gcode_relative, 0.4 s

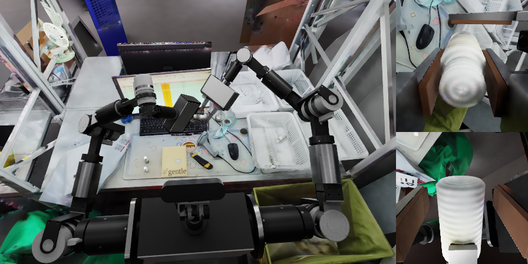R 435 -59 447, -43 55 -72, -79 -62 0, 46. L 419 -39 468, 44 -57 -70, 43 -55 72, 26. Camera -129 -1 1172, 56 -3 -83, -6 -100 0

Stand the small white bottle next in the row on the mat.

T1 G91 G1 X17.7 Y-22.3 Z29.3 A0.0 B0.1 C-0.1 S44.3
T2 G91 G1 X-0.3 Y0.0 Z0.1 A0.0 B0.0 C0.0 S0.0
